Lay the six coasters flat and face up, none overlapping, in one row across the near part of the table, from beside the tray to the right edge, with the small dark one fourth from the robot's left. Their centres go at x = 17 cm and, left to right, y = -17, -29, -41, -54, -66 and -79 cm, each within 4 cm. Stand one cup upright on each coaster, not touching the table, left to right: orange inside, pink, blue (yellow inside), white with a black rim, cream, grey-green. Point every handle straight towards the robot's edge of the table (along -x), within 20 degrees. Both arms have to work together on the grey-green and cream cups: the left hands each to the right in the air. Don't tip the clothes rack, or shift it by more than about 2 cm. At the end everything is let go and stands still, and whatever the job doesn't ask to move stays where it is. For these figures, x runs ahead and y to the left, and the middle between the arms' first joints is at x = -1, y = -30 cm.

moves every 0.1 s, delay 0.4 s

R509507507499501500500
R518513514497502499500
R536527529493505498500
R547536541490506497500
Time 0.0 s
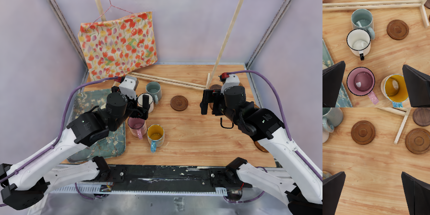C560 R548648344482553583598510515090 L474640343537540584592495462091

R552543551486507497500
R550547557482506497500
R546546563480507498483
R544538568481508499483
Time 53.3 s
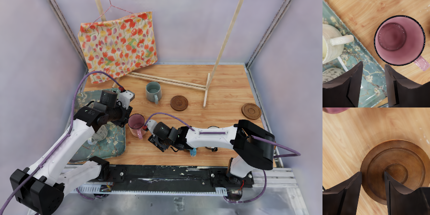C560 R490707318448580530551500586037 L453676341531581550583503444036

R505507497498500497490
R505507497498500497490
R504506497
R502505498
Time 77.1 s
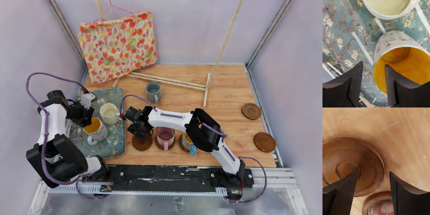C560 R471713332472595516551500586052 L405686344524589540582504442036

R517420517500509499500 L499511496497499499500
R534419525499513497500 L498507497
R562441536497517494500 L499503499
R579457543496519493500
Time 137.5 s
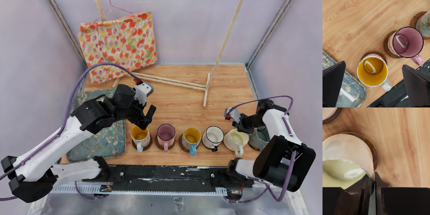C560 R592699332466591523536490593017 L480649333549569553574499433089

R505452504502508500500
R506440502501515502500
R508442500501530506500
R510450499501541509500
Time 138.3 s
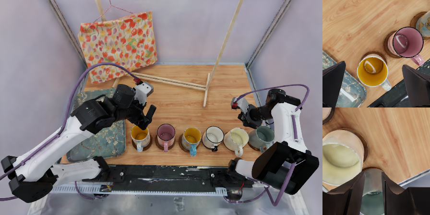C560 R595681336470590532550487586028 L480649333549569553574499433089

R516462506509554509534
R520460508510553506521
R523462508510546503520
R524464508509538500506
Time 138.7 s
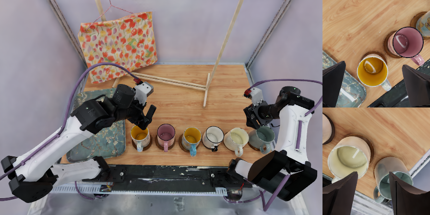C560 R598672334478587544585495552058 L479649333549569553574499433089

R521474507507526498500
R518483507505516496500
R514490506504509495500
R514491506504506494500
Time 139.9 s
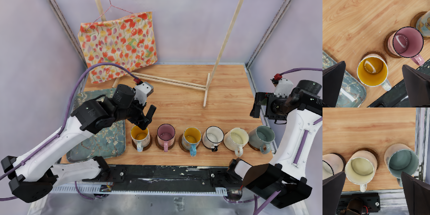C560 R604658336503581558600502491089 L479649333549569553574499433089

hold
hold
hold
hold
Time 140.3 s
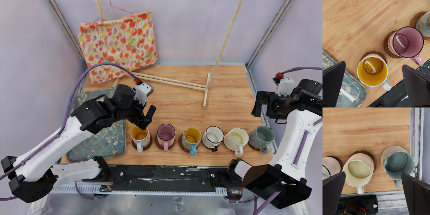C560 R605657336506580559600500490089 L479649333549569553574499433089

hold
hold
hold
hold
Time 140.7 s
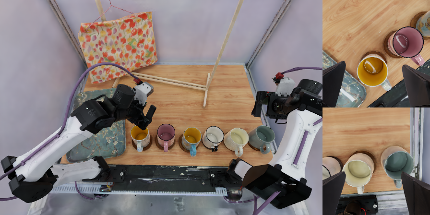C560 R605657336506580559600500490089 L479649333549569553574499433089

hold
hold
hold
hold
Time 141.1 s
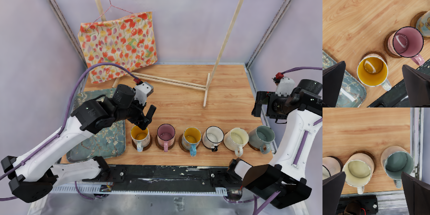C560 R605657336506580559600500490089 L479649333549569553574499433089

done
